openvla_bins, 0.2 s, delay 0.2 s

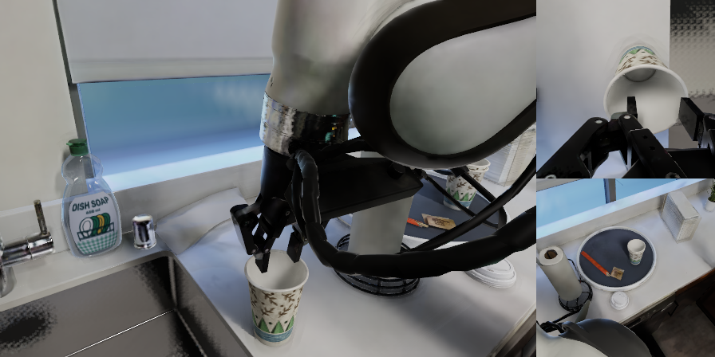R 13 102 441, -13 84 53, -87 16 -47, 41. Camera 416, 5 -91 -41

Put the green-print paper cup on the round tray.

128 130 132 128 128 128 124
